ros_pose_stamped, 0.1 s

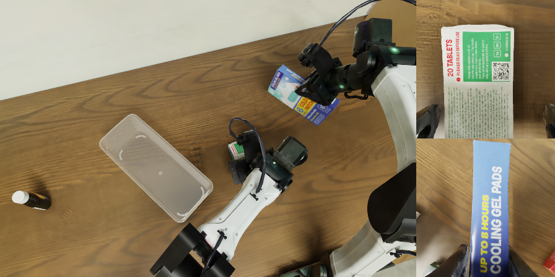R 448 -343 186, 46 32 -83, 56 -83 -2, 27. L 339 -176 26, 50 2 -87, 4 -100 0, 78. Camera 154 -2 776, 35 -10 -93, -28 -96 0
right_pose: {position: {x: 0.4484, y: -0.3427, z: 0.1855}, orientation: {x: -0.916, y: -0.276, z: -0.276, w: 0.092}}
right_gripper: {position: 0.0268}
left_pose: {position: {x: 0.3392, y: -0.1763, z: 0.0264}, orientation: {x: -0.966, y: -0.021, z: -0.258, w: 0.006}}
left_gripper: {position: 0.0775}

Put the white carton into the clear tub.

right_pose: {position: {x: 0.4484, y: -0.3426, z: 0.1856}, orientation: {x: -0.915, y: -0.277, z: -0.277, w: 0.093}}
right_gripper: {position: 0.0000}
left_pose: {position: {x: 0.3441, y: -0.1686, z: 0.0207}, orientation: {x: -0.967, y: -0.016, z: -0.254, w: 0.012}}
left_gripper: {position: 0.0774}
